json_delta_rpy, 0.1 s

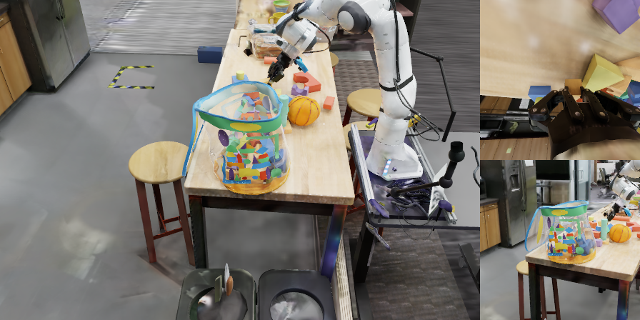R 472 -413 52, 55 15 -82, -25 97 1, 28. Camera 507 1385 988, 4 -79 -61, -100 -5 0

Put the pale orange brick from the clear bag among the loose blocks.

{"arm": {"position": {"x": -0.2, "y": 0.0, "z": -3.2}, "grip": 0.00}}
